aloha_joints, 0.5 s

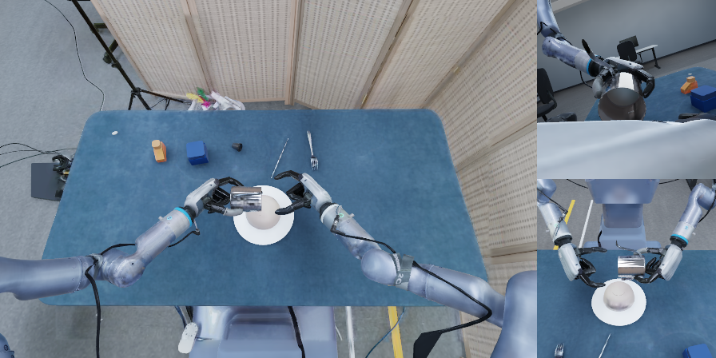R joints 50 -75 25 -98 -25 31 19, 446 -41 195, -4 100 0, 95 3 -31, 100, tips -22 73 131, -29 161 130, -29 79 78, -42 81 65, -57 77 56. L joints -59 -74 -6 -97 47 39 -55, 435 61 189, 3 -100 -1, 95 3 -32, 68, tips 14 80 127, 30 138 145, 31 72 91, 42 74 73, 59 72 65. Camera 226 -25 849, 38 2 -93, 3 -100 -1
[-1.029, -1.293, -0.103, -1.687, 0.821, 0.685, -0.961, 0.65, 0.014, 0.080, 0.127, 0.030, 0.138, 0.145, 0.031, 0.072, 0.091, 0.042, 0.074, 0.073, 0.059, 0.072, 0.065, 0.872, -1.315, 0.430, -1.719, -0.435, 0.541, 0.338, 1.00, -0.022, 0.073, 0.131, -0.029, 0.161, 0.130, -0.029, 0.079, 0.078, -0.042, 0.081, 0.065, -0.057, 0.077, 0.056]

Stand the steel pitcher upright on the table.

[-1.029, -1.291, -0.111, -1.689, 0.817, 0.699, -0.960, 0.23, 0.014, 0.080, 0.127, 0.030, 0.138, 0.145, 0.031, 0.072, 0.091, 0.042, 0.074, 0.073, 0.059, 0.072, 0.065, 0.872, -1.316, 0.430, -1.718, -0.435, 0.542, 0.339, 1.00, -0.022, 0.073, 0.131, -0.029, 0.161, 0.130, -0.029, 0.079, 0.078, -0.042, 0.081, 0.065, -0.057, 0.077, 0.056]
